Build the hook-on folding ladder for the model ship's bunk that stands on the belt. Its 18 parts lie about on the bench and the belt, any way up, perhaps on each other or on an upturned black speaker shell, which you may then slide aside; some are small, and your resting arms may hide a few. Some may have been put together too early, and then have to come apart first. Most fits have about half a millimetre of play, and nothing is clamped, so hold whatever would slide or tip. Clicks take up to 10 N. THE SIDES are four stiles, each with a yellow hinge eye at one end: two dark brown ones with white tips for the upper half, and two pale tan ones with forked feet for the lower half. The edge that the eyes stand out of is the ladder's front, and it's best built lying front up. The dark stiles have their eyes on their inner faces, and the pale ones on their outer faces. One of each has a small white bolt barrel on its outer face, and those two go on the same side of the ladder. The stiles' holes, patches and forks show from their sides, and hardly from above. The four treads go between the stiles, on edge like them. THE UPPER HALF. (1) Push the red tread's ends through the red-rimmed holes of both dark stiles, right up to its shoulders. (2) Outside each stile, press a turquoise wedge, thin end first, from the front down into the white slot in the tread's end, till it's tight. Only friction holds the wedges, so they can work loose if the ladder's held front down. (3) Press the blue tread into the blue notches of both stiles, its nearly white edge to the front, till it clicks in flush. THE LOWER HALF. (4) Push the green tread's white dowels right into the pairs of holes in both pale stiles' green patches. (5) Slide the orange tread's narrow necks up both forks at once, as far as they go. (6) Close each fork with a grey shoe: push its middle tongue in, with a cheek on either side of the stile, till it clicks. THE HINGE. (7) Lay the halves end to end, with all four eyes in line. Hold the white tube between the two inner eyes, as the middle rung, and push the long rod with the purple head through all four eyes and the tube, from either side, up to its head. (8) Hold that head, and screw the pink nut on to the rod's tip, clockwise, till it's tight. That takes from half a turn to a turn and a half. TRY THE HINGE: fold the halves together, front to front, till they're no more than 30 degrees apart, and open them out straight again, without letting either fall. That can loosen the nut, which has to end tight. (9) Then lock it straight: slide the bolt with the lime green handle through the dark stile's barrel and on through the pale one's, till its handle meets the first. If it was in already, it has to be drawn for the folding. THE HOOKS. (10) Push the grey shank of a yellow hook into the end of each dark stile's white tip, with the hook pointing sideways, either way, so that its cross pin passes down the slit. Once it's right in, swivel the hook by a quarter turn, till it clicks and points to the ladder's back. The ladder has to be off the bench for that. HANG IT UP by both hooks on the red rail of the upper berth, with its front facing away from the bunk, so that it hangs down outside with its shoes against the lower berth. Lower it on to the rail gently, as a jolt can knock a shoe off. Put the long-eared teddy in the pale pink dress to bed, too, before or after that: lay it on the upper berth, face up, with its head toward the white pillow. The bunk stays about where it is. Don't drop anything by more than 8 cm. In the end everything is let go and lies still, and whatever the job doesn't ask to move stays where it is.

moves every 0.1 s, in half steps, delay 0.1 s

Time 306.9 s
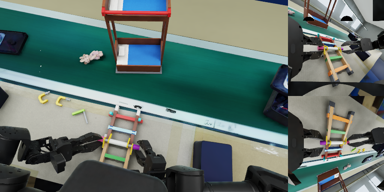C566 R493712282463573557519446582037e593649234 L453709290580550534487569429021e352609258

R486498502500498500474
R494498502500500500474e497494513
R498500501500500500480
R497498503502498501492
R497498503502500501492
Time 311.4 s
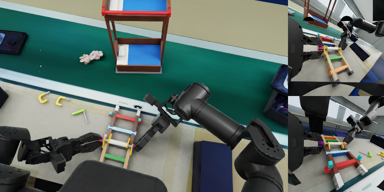C566 R490711279435546440511584552032e576641262 L453709289580550534487569429021e352609257

R505500503502500499506 L496504501
R504500501 L498502501
R502502501
hold
hold
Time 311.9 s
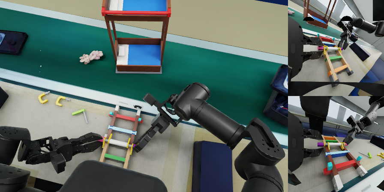C566 R490711279435547440511584553037e578641261 L453709289580550534487569429021e352609258

R506502498
R509502495500502500500
R508496492514502496500
R505490486527502493500
R498484486541500491500
R497492488553498490500
R496492486555498489500
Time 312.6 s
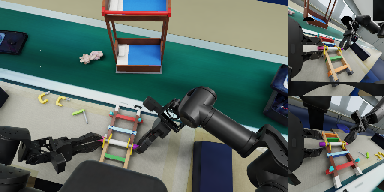C566 R492711279439565456518566572037e585640255 L453709290580550534487569429021e352609258

R498496486553498490500
R496498486553498488500
R497502490555498488500e522518451
R497502488555498488500e516522452
R496504486553498488500
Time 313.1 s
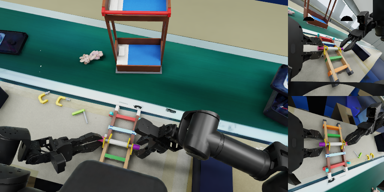C566 R492711280450586502524512596037e594642242 L453709290580550534487569429021e352609258

R498504484553498488500
R497506482552498486500
R497508480552498486500
R493506483552496486500
R496506485541496489500
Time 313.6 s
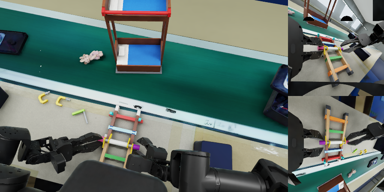C566 R493711283461579548523458588037e594648235 L453709290580550534487569429021e352609258

R495502491531496492500
R493502496515498496500
R484504494
R489500499500500500474
R496500499498500501474
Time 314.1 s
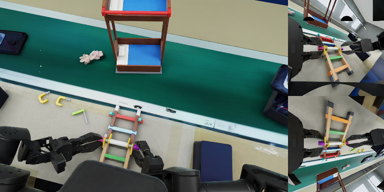C566 R492711282463572558520445581034e592651235 L453709290580550534487569429021e352609258

R499502496498500501480e500490515
R499502498500500500492e500490516
R498500501500498500492
R496500499498498501492
R498498507481500505490
